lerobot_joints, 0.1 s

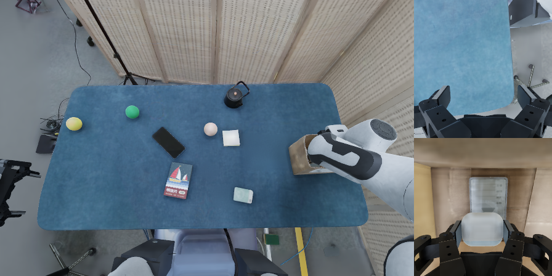R joints -15 23 -5 -128 4 150 -78, 508 -437 54, -1 1 -100, 18 -98 -1, 50. L joints 15 -43 23 -150 16 109 72, 253 477 326, 0 0 -100, -100 1 0, 85. Camera 263 8 833, 36 4 -93, 11 -99 0
{"right_j1.pos": -15.5, "right_j2.pos": 22.8, "right_j3.pos": -4.6, "right_j4.pos": -128.1, "right_j5.pos": 3.9, "right_j6.pos": 149.9, "right_j7.pos": -78.1, "right_grip.pos": 59, "left_j1.pos": 14.5, "left_j2.pos": -42.8, "left_j3.pos": 23.4, "left_j4.pos": -149.9, "left_j5.pos": 16.4, "left_j6.pos": 108.7, "left_j7.pos": 72.2, "left_grip.pos": 100}

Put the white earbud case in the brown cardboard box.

{"right_j1.pos": -15.8, "right_j2.pos": 25.4, "right_j3.pos": -4.3, "right_j4.pos": -127.0, "right_j5.pos": 4.3, "right_j6.pos": 152.5, "right_j7.pos": -78.3, "right_grip.pos": 12, "left_j1.pos": 14.5, "left_j2.pos": -42.8, "left_j3.pos": 23.4, "left_j4.pos": -149.9, "left_j5.pos": 16.4, "left_j6.pos": 108.7, "left_j7.pos": 72.2, "left_grip.pos": 100}
